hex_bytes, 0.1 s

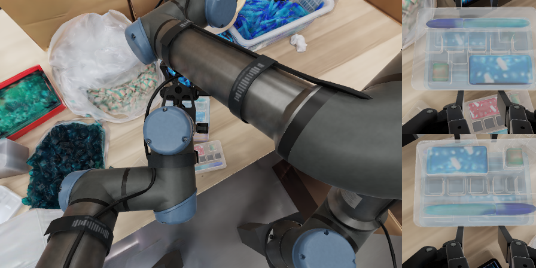R -52 592 379, -1 92 -39, -100 0 2, 40. L -51 592 250, 0 92 40, 100 1 -2, 40. Camera 760, 0 93 36, 100 0 0

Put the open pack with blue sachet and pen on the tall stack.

7EC8028208008008008C07F38028238008008008A2
